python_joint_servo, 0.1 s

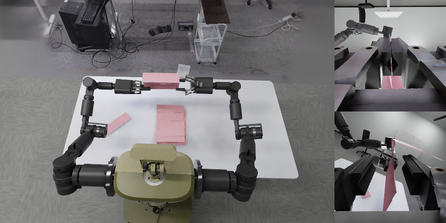R joints -36 70 71 -55 118 88 -101, 530 -97 430, -3 100 1, 90 2 43, 39. L joints -136 -92 93 -66 -87 86 -112, 553 82 355, 2 -100 -4, 100 2 0, 1. Camera -142 -41 1379, 46 0 -89, 4 -100 2
right.servo_j([-0.631, 1.219, 1.244, -0.966, 2.061, 1.543, -1.758])
right.gripper.move(0.039)
left.servo_j([-2.378, -1.601, 1.623, -1.143, -1.526, 1.503, -1.954])
left.gripper.move(0.001)

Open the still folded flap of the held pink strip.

right.servo_j([-0.596, 1.235, 1.234, -0.929, 2.055, 1.541, -1.698])
right.gripper.move(0.040)
left.servo_j([-2.379, -1.603, 1.623, -1.146, -1.526, 1.502, -1.953])
left.gripper.move(0.000)
